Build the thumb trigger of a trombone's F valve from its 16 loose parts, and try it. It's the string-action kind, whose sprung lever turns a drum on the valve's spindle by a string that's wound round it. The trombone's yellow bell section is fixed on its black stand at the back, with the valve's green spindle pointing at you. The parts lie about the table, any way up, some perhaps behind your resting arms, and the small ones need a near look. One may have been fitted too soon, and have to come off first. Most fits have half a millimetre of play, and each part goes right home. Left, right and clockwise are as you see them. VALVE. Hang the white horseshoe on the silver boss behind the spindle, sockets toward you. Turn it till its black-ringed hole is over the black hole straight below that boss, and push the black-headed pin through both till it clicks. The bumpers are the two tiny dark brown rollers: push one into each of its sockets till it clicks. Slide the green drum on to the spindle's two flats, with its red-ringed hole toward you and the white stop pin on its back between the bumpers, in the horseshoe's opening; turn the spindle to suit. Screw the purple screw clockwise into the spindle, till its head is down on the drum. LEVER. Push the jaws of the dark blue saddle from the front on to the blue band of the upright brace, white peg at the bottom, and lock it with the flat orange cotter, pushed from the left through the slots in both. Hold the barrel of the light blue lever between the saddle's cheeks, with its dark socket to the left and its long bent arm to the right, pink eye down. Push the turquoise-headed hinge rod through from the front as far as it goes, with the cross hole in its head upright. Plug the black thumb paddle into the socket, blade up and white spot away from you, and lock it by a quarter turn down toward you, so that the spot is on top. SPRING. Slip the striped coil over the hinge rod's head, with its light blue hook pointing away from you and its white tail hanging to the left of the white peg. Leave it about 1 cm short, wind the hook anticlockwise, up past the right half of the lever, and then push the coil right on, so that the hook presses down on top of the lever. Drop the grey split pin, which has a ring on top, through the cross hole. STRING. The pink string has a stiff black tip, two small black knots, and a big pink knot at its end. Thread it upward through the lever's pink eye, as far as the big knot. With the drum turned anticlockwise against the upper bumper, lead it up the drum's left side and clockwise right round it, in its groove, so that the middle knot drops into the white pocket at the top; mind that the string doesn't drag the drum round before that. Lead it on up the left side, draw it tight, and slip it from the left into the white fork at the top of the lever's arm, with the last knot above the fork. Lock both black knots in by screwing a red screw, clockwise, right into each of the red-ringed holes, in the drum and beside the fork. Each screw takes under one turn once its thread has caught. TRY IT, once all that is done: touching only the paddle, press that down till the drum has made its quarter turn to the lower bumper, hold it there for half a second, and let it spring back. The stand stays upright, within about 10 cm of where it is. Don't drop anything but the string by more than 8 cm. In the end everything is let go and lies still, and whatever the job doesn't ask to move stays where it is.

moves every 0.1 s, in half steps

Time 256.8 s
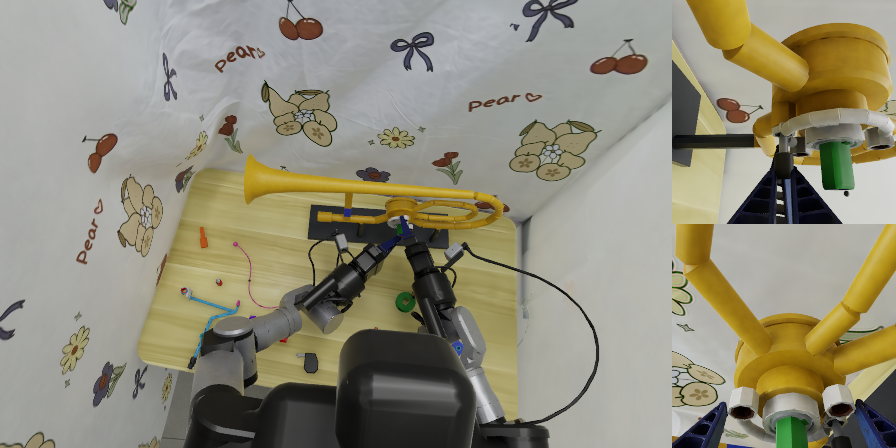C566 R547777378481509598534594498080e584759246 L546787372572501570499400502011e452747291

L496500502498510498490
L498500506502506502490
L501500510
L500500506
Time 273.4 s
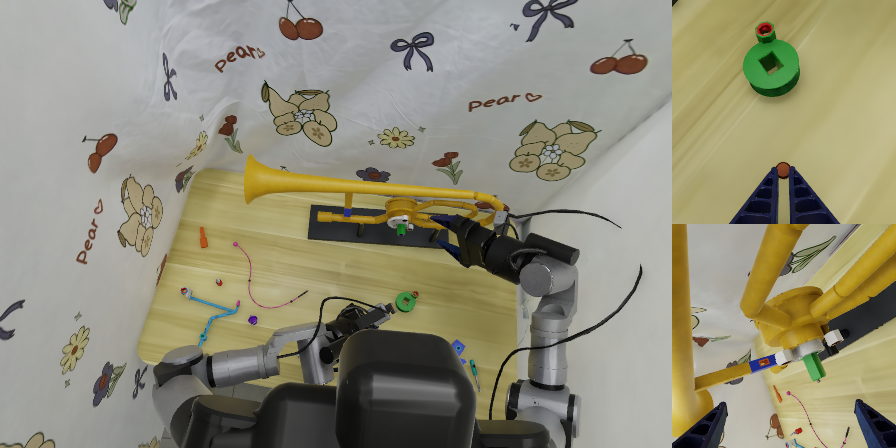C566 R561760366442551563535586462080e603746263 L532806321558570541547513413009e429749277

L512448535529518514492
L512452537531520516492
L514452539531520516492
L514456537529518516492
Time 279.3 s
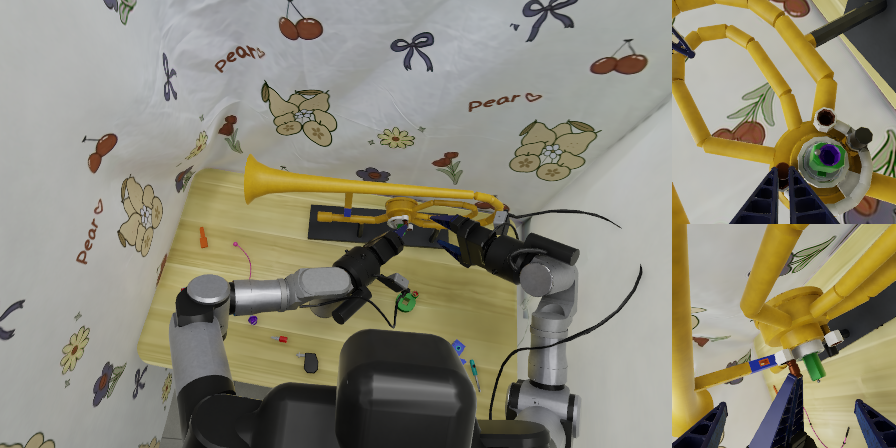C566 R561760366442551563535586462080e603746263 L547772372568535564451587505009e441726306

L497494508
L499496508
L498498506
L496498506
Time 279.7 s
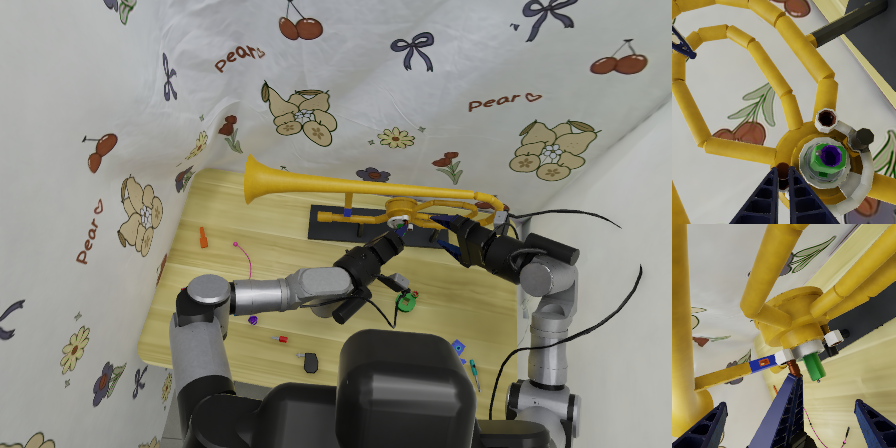C566 R561760366442551563535586462080e603746263 L547772372568535564451587505009e441726307

L492498506
L493496508
L495496508
L494496506
L494496506
L494496506
L496496506
L496496506
L496498506
L496498506
L496498506
L496498506
L496496502
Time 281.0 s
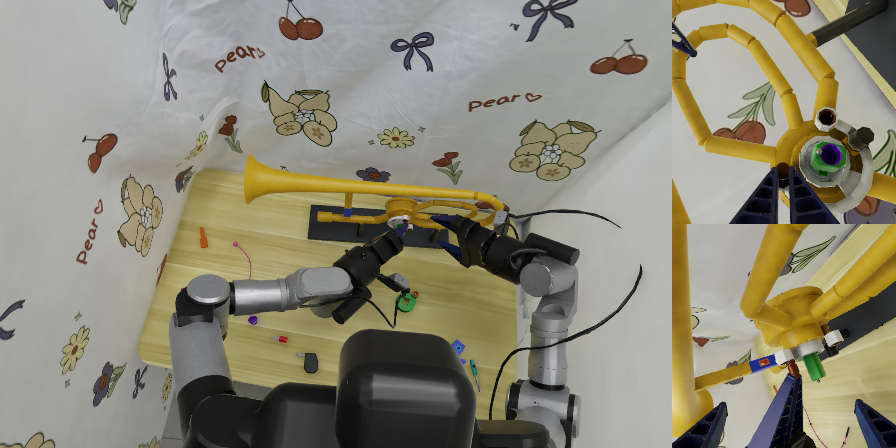C566 R561760366442551563535586462080e603746263 L547772372568535564451587505009e441726306

L496496498
L496498496500500502492
L500502494500504500492
L502502498
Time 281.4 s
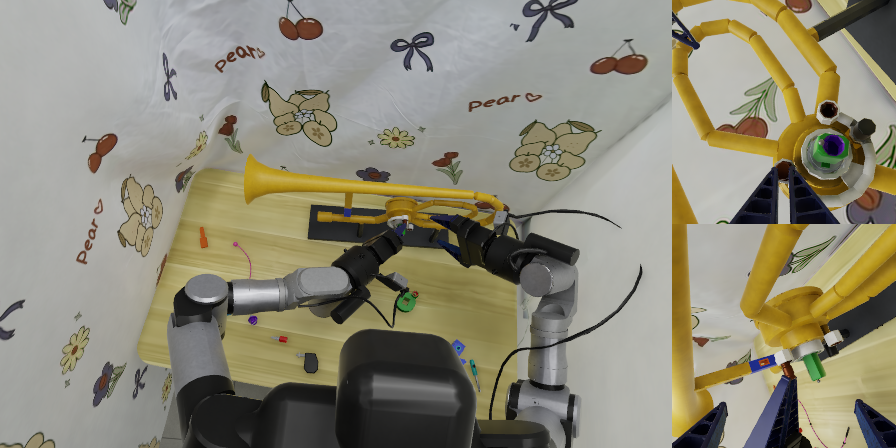C566 R561760366442551563535586462080e603746263 L546771372568535565451587506009e440726307

L502504500
L502502502
L502502502
L502502504
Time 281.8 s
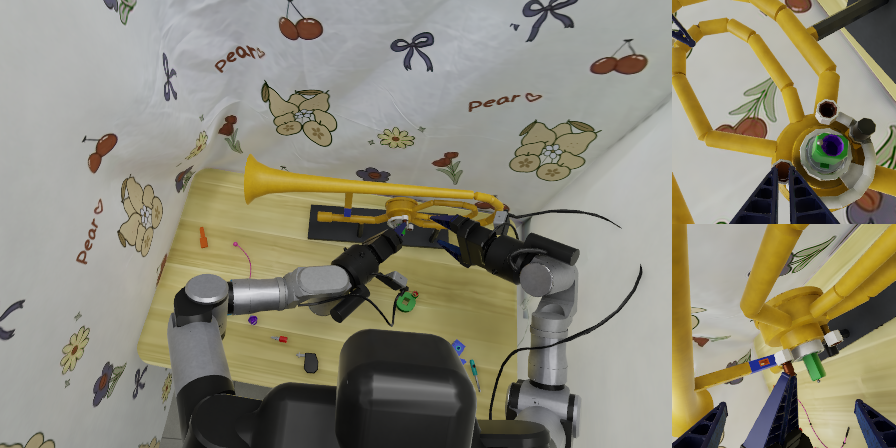C566 R561760366442551563535586462080e603746263 L546771373568535565451587506009e440726307

hold
hold
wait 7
L502500500
L500500502
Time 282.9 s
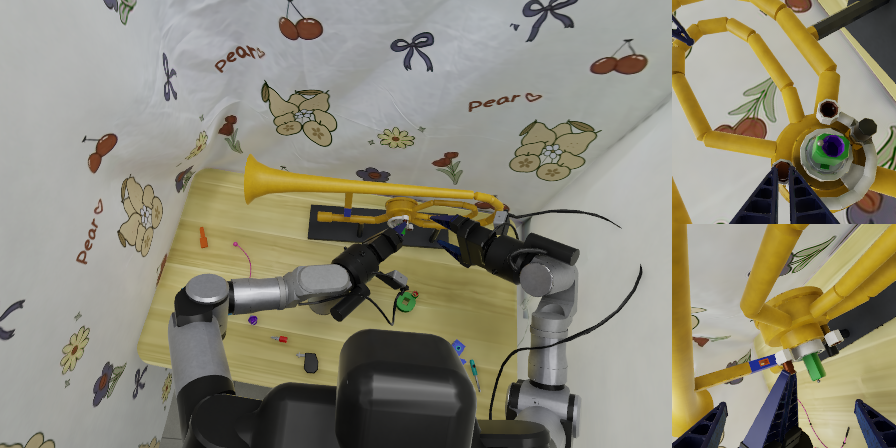C566 R561760366442551563535586462080e603746263 L547771373568535564451587505009e440726307

L500500504
L500500506
L498500506
hold
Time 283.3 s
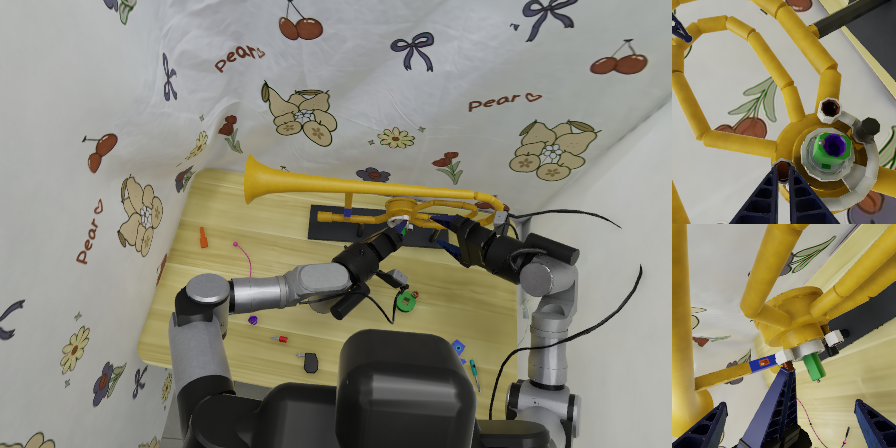C566 R561760366442551563535586462080e603746263 L547771374568535564451587506009e441726307

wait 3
L500500502
L500500504
L500498504
L500498504
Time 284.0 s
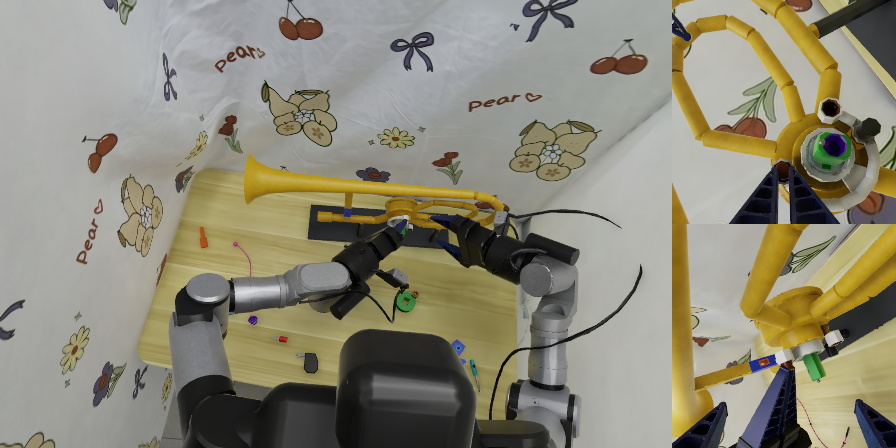C566 R561760366442551563535586462080e603746263 L547771374569535564451587505009e441726307

L500500504
L498500504
L498498504
L498498504
L498498504
L498498504
L498498504
L498498504
L498498504500500502514
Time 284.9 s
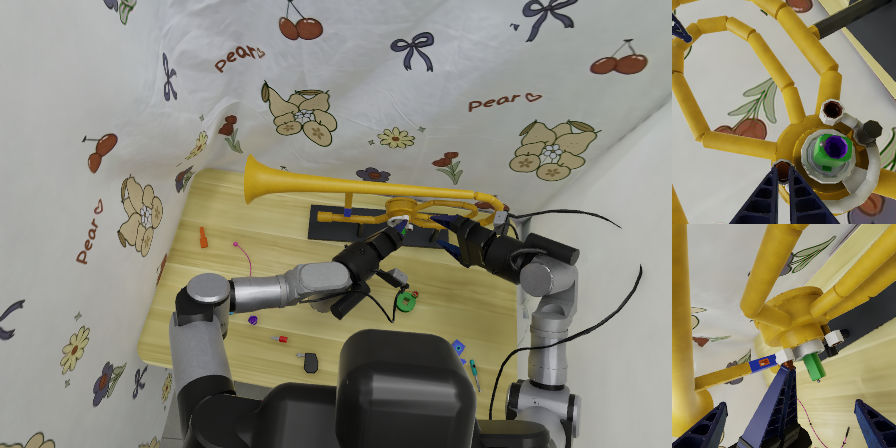C566 R561760366442551563535586462080e603746263 L547771374569535564451587505010e441726307

L498498504500500502511
L498498504502500500508
L496502502
L496502502
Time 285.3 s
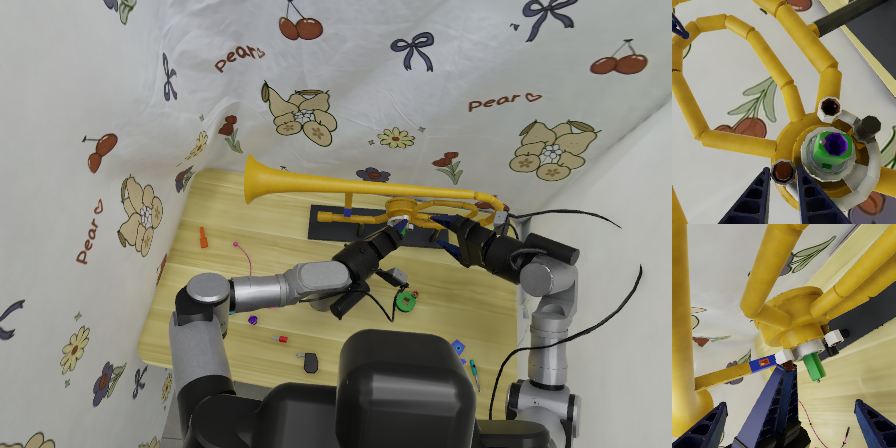C566 R561760366442551563535586462080e603746263 L547771375569535564451587506019e441725307

hold
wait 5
L500500494
L499500488
L499502486
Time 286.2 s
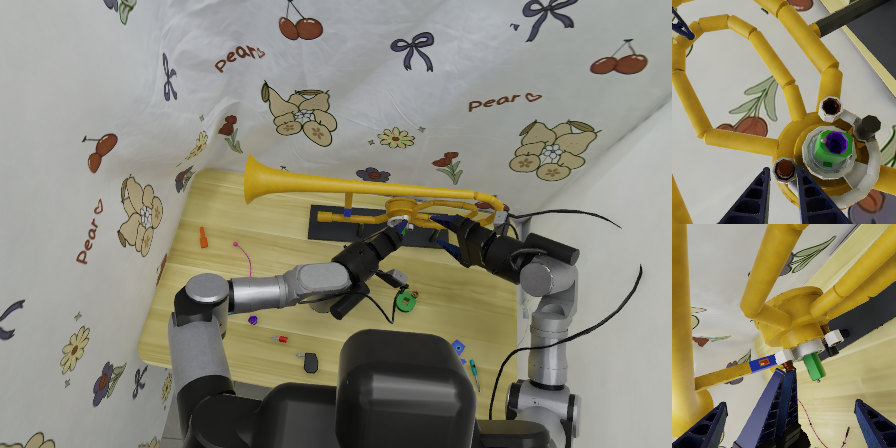C566 R561760366442551563535586462080e603746263 L546771374569534564451587506019e440726307

L499502488
L501502488
L501504488
L501504490
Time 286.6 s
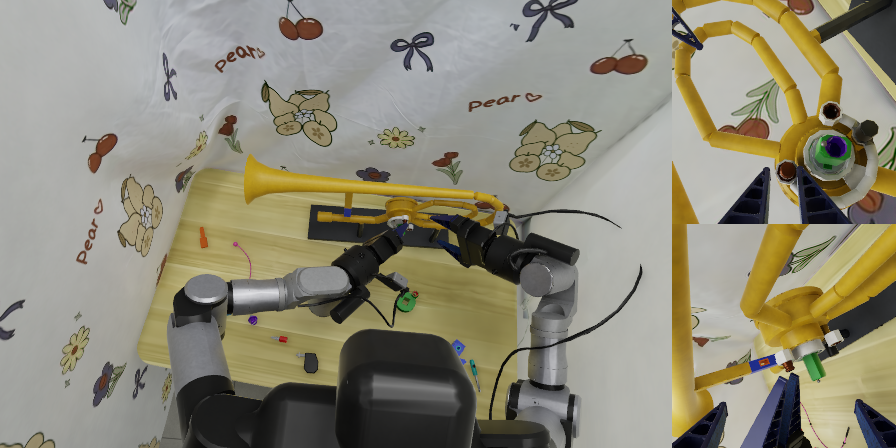C566 R561760366442551563535586462080e603746263 L547771372569534564451587506019e440726306

L500504494
L500504496
L500504498500500502481
L500502498500500502481
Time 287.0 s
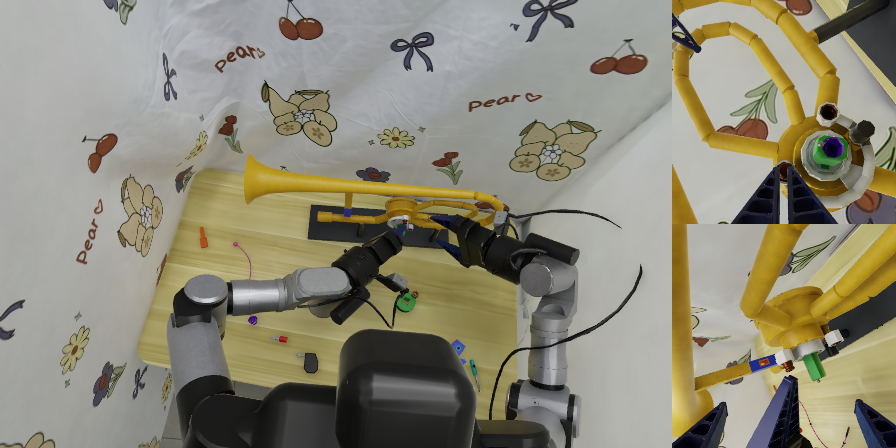C566 R561760366442551563535586462080e603746263 L546771371568535564451587506004e440726306

L502502498500500500493
L500500498
hold
hold
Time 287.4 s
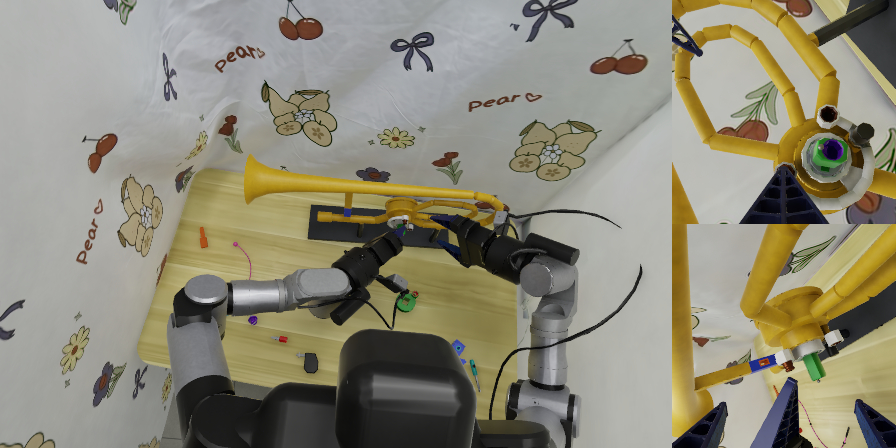C566 R561760366442551563535586462080e603746263 L547771371568535564451587506000e440726306

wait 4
L500500502
L500500506
L501500508
L502498506
L504498506
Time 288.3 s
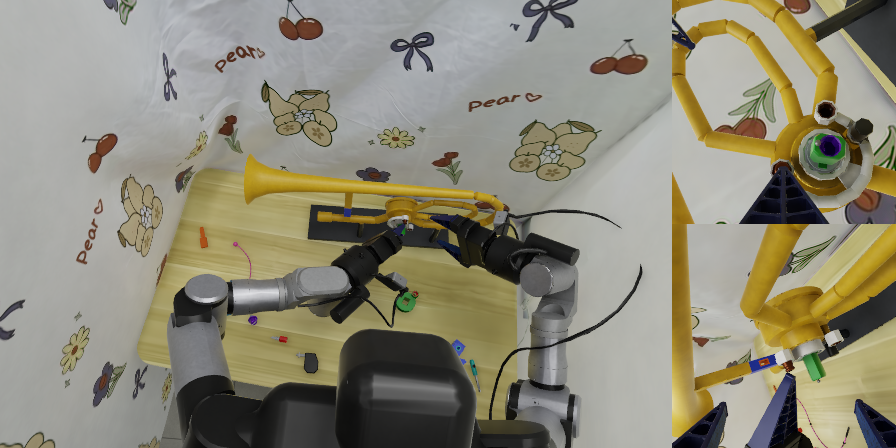C566 R561760366442551563535586462080e603746263 L546772372568535564450587506000e440726306

L504498506
L502498504
hold
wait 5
L483492485498498500500
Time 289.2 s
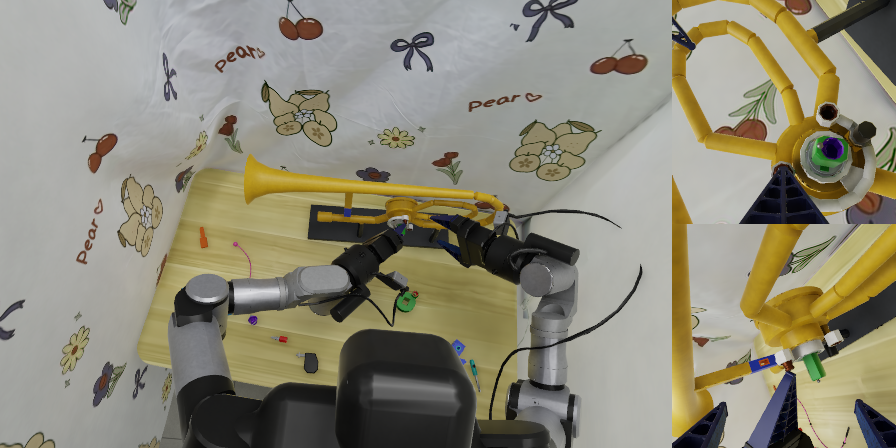C566 R561760366442551563535586462080e603746263 L546771372568535564451587505000e439726306

L464484468
L467502458488490493514
L473526458477482487506
L478530461473480486500
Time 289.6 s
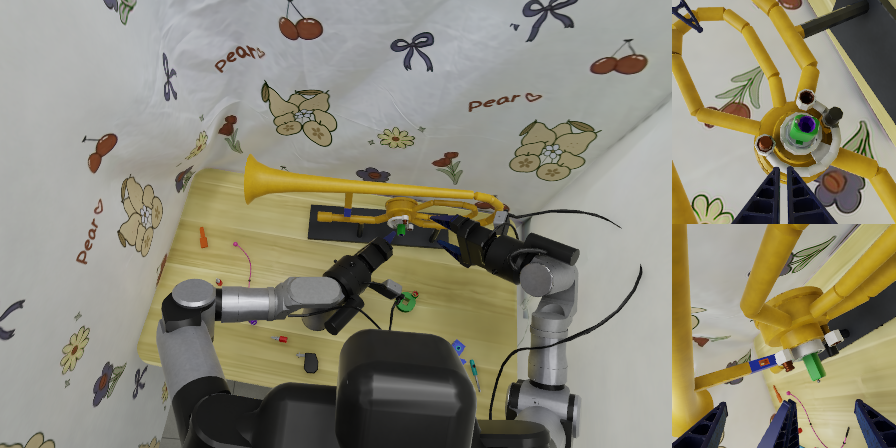C566 R561760366442551563535586462080e603746263 L539772366563538567456589491005e434727304

L478530465473478488500
L478528465475478488505
L478528463475478486505
L478530463475478486505
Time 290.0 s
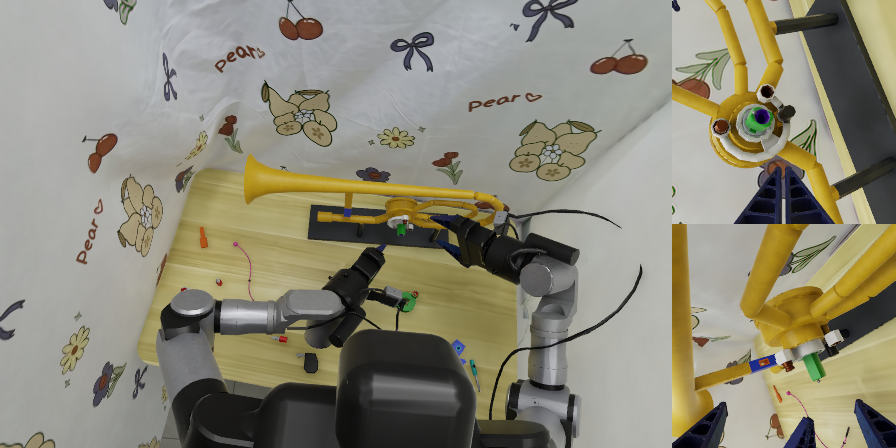C566 R561760366442551563535586462080e603746263 L533778360555545570469589468005e433732300

L478528463475478486500
L478528465475478488500
L478528465475478488500
L478528465473476486505
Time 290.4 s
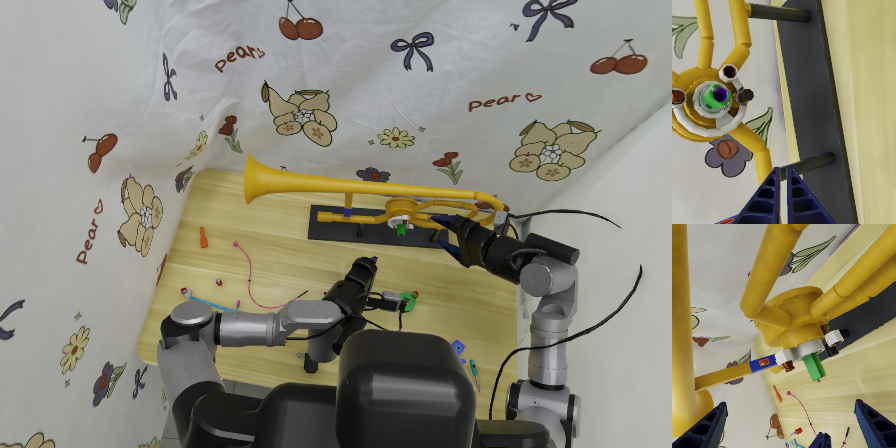C566 R561760366442551563535586462080e603746263 L528783353548553570485584447008e432737295

L476528465473476486505
L478526465475478486505e496530466
L478528463475478488500e496530464
L476528463475478486500
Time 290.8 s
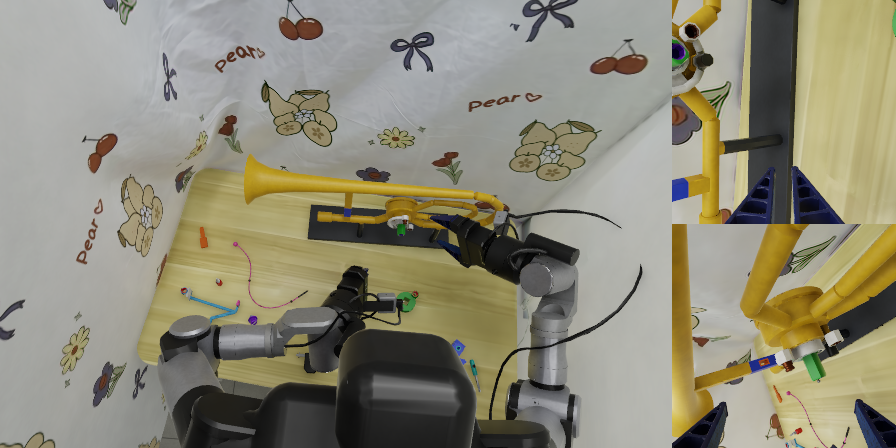C566 R561760366442551563535586462080e603746263 L523789347542561568504573432013e432742289

L478526465475478486500
L474528466475476488505
L478526465475478488505
L478528465475478486505
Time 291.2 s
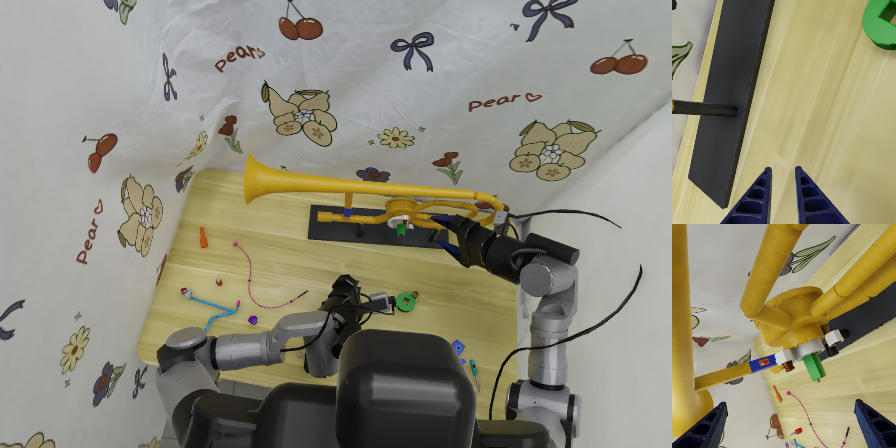C566 R561760366442551563535586462080e603746263 L518795340537569563524558422018e431746284

L476526467475476486500
L476528465473478488500
L478526467475478488500
L476526467477476485505
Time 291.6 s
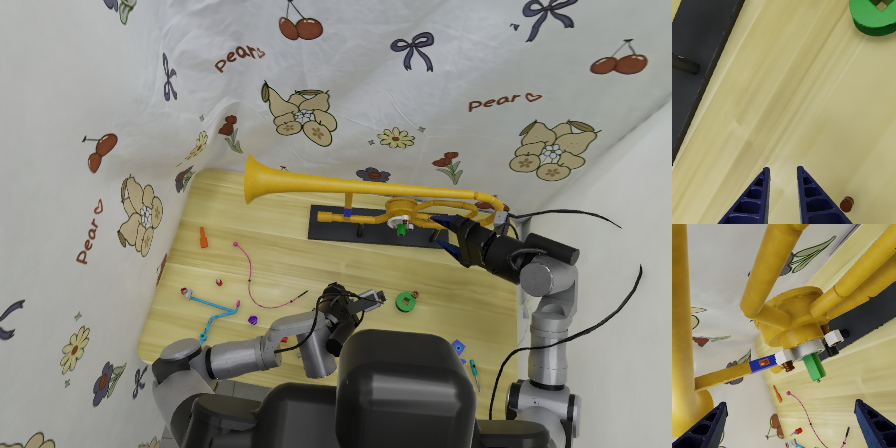C566 R561760366442551563535586462080e603746263 L512800334534576555543540419020e429748279

L476526465475476486505
L476526465475478488500
L474526468475478488500
L485516479486488493500
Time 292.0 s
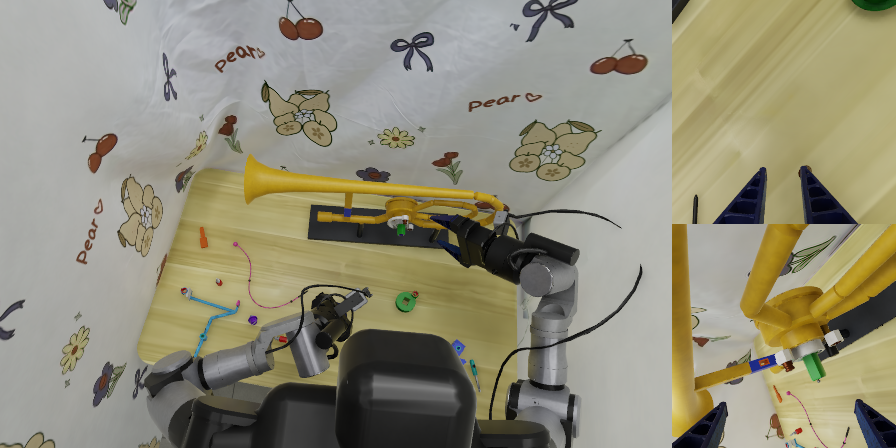C566 R561760366442551563535586462080e603746263 L508805328533582547559521422024e426749273

L487512483490490493500
L487516477485486491500
L485518477484486493500
L493508488492492495500
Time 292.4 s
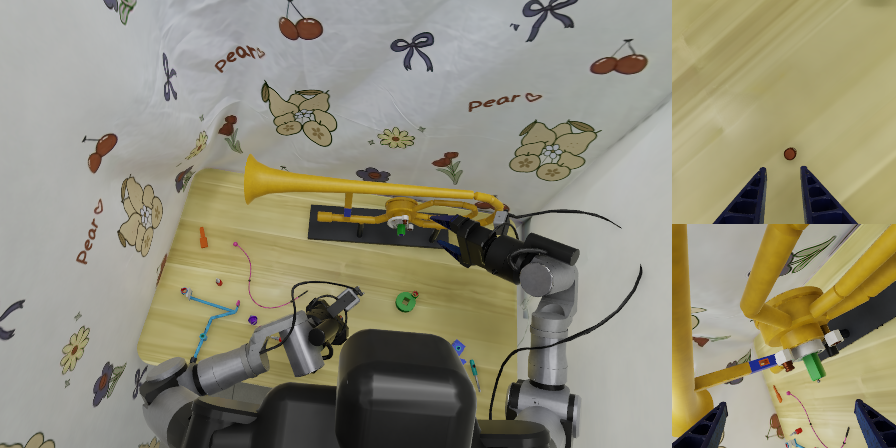C566 R561760366442551563535586462080e603746263 L505808324533584542566511426024e424750270

L491508491494494496506e499506482
L493510486492492497506
L493510486492492497500
L493508488492494497500
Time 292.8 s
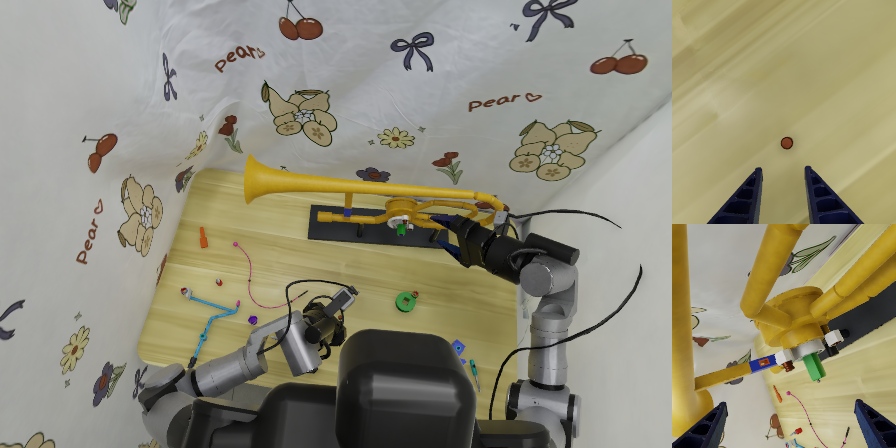C566 R561760366442551563535586462080e603746263 L504810323533586539570505429029e424750267

L493508490494496496500
L495508490494496496500
L495508488494494496500
L496506492496496496500
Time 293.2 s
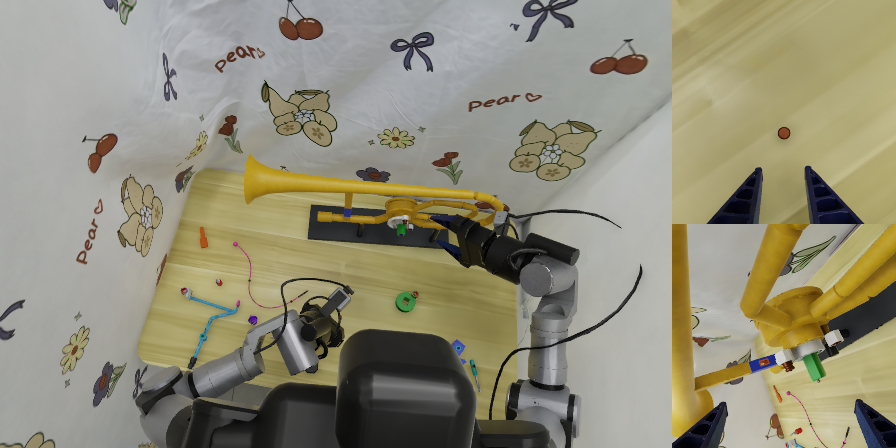C566 R561760366442551563535586462080e603746263 L503811321534586537573501432029e423750266

L498502494
hold
hold
L502502496
L502502496
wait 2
L508512507500506500495
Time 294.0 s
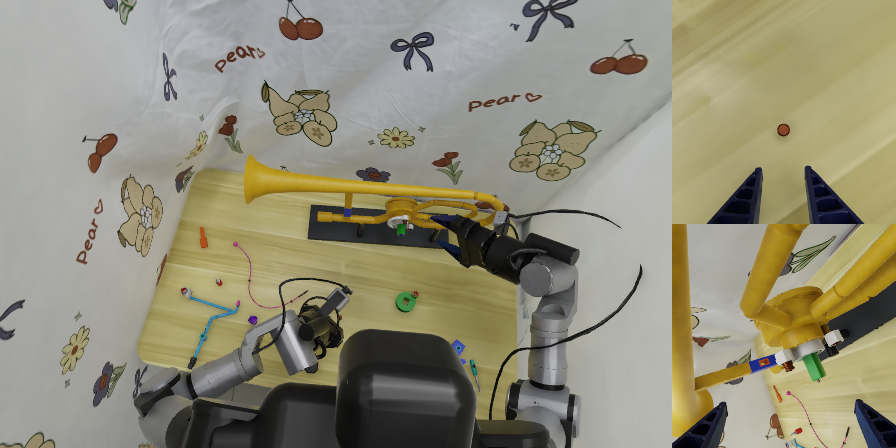C566 R561760366442551563535586462080e603746263 L503812321535586536573500431028e423750266

L513522513500512500495
L511520517500510502500
L507518514
L509516509
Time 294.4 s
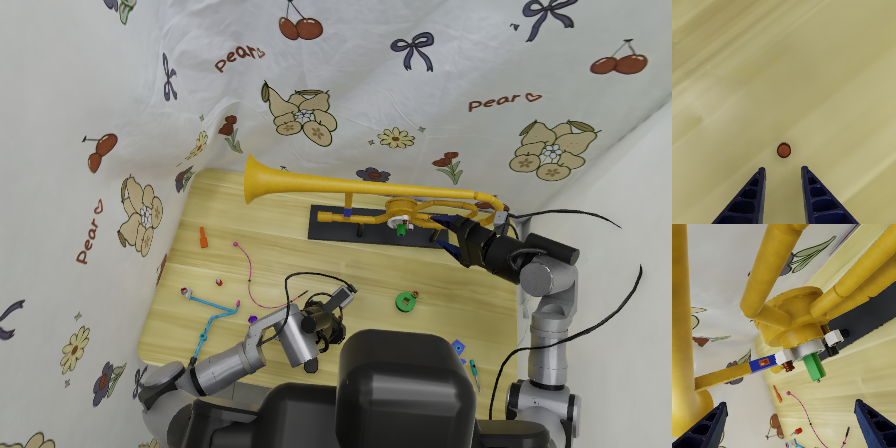C566 R561760366442551563535586462080e603746263 L505816324536587534569500427025e424750269

L506514506500502500500
L504508506
L504508504
L506510504
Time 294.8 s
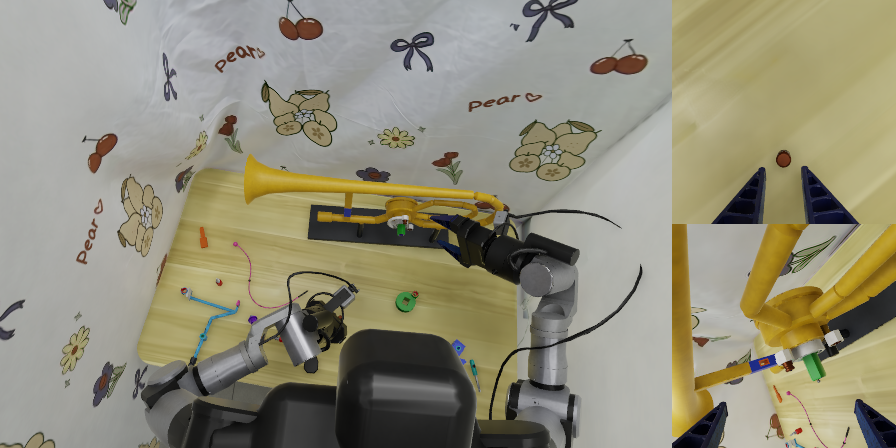C566 R561760366442551563535586462080e603746263 L506818324537587534568500427025e425751269

L504510504
L504508506
L504506504
L502504502
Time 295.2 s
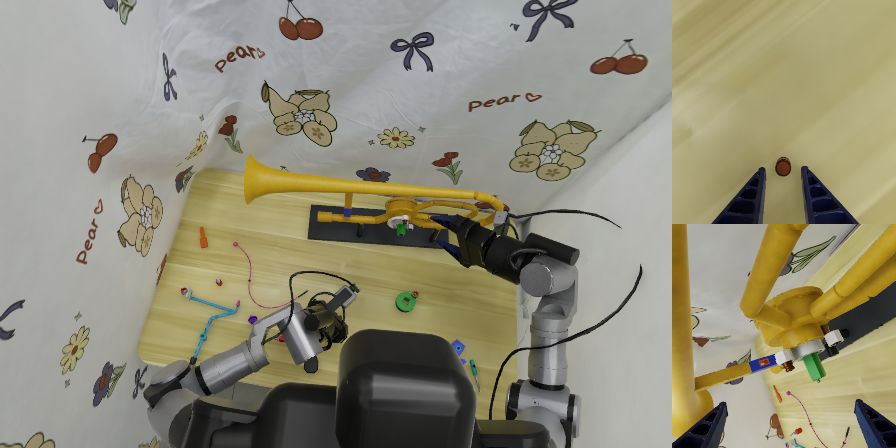C566 R561760366442551563535586462080e603746263 L506819325537587534568500427025e426751269

hold
L500500502500500500475
L500500502500500500475
L502500502500500500489
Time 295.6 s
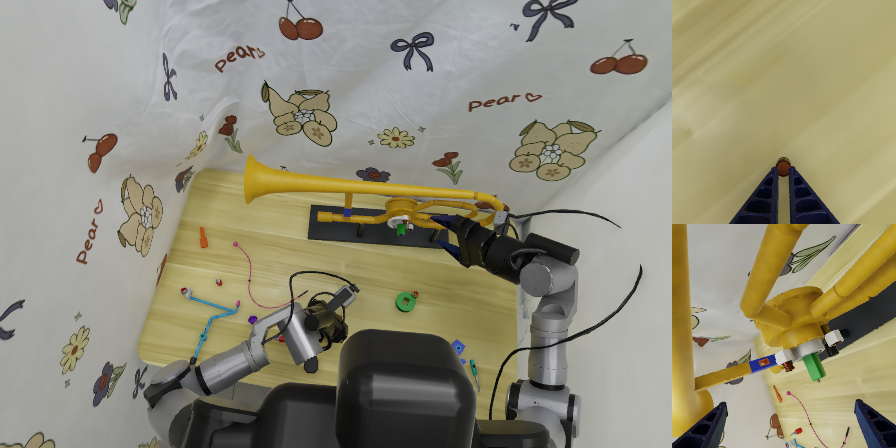C566 R561760366442551563535586462080e603746263 L506819325537587534568500427009e426751270

L500500500500500500492
L500500500500500500492
L500500500500500500492
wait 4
L502472502502502500492
L502444502
L513444517510508507492
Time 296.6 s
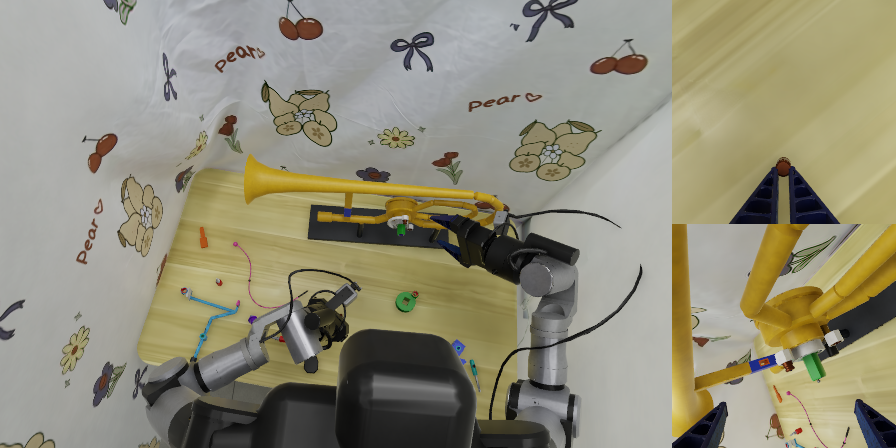C566 R561760366442551563535586462080e603746263 L507813326536587535567502426009e426750272

L520460525519514513492
L530472524523518515492
L530480526525520516492
L532482528527520518492
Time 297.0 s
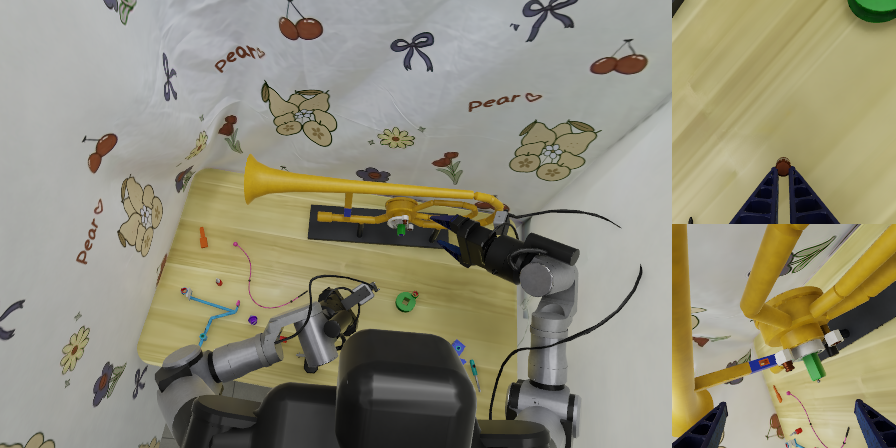C566 R561760366442551563535586462080e603746263 L512807332531583546555524420009e432750277

L530484528527520518492
L532484526525520518492
L528484528525520518492
L530484528525520518492
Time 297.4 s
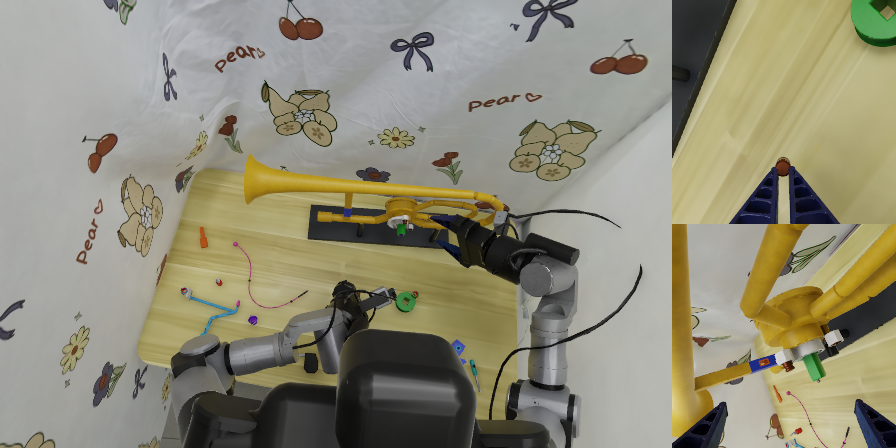C566 R561760366442551563535586462080e603746263 L519803338528577558538546420009e438750282

L530484528525520518492
L530484526525520518492
L528484528525520518492
L530484528525520516492
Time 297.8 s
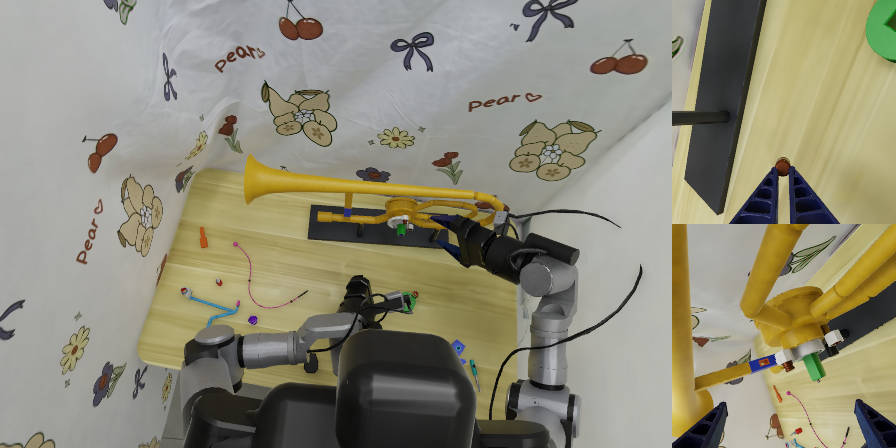C566 R561760366442551563535586462080e603746263 L525799344528568567519565426009e444749287

L530482530527520516492e525498510
L530484528527520518492e525498508
L530486528525518518492
L530484528525520518492
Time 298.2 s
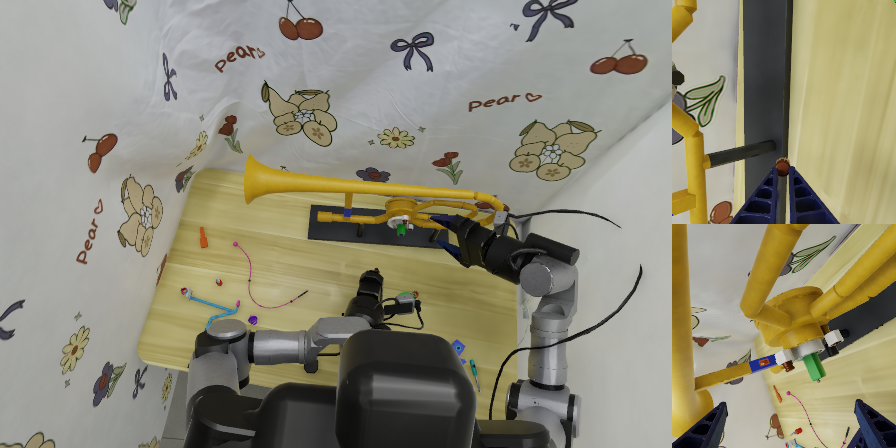C566 R561760366442551563535586462080e603746263 L531796350530558576499580440009e448748290

L530482528527520518492
L530482528527520518492
L532484528525520518492
L530482530527520518492
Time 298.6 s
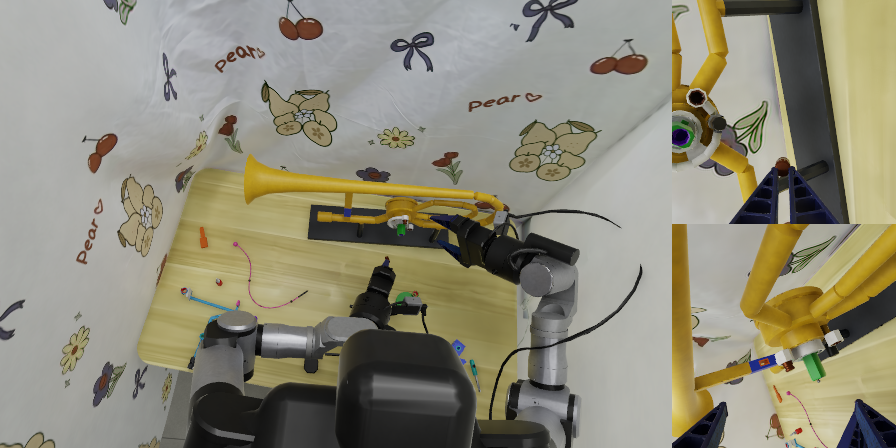C566 R561760366442551563535586462080e603746263 L538792357535546581480589458009e452745293

L530482530527520518492
L530484528525518518492
L530482530527520518492
L517490517515512509492
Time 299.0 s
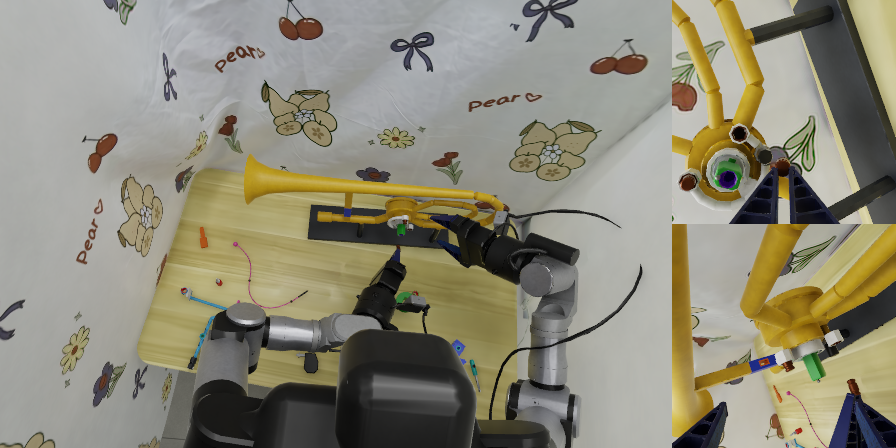C566 R561760366442551563535586462080e603746263 L544788362542536584465591479009e455742297

L511494515513508509492
L519490519517512511492
L519490519517512511492
L509494511508506507492
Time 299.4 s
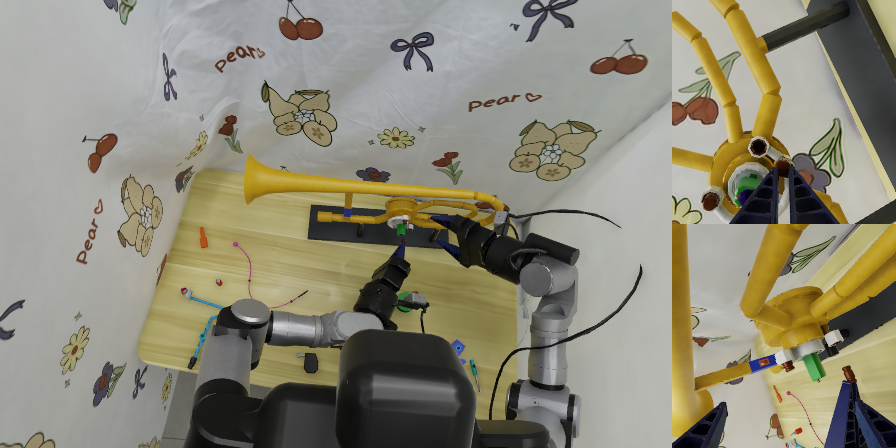C566 R561760366442551563535586462080e603746263 L547786365545530584457590491009e457741298

L508496507506506506492
L511494509508506505492
L509494509508506505492
L508494507508506505492
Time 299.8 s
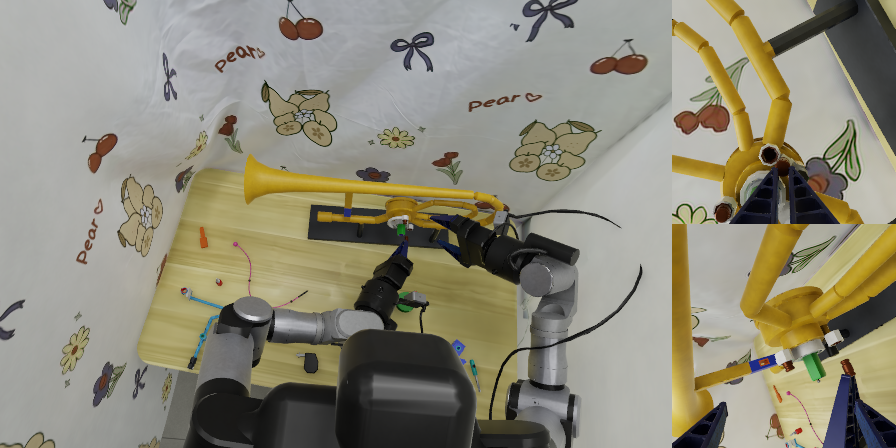C566 R561760366442551563535586462080e603746263 L549785367548528583453588497009e458740299

L506494508508504505492
L506496508506504504492
L508496505506506504492
L506496506504504504492
